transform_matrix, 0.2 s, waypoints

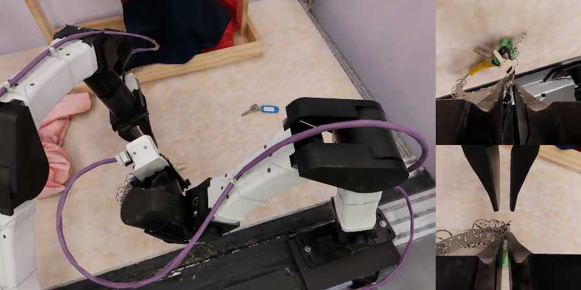R 241 23 94, 97 8 -24, 14 -96 24, 6. L 296 33 98, -26 -31 -91, 5 -95 31, 16. Camera -118 3 724, 50 -15 -85, -30 -95 -1
right matrix: 0.214 0.138 0.967 0.241 0.267 -0.960 0.078 0.023 0.940 0.242 -0.243 0.094; gripper: 0.006
left matrix: 0.965 0.053 -0.256 0.296 -0.031 -0.949 -0.314 0.033 -0.260 0.311 -0.914 0.098; gripper: 0.016

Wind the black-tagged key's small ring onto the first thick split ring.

right matrix: 0.033 0.105 0.994 0.246 0.302 -0.949 0.090 0.017 0.953 0.297 -0.063 0.093; gripper: 0.000
left matrix: 0.948 0.081 -0.308 0.284 -0.024 -0.946 -0.322 0.025 -0.318 0.313 -0.895 0.103
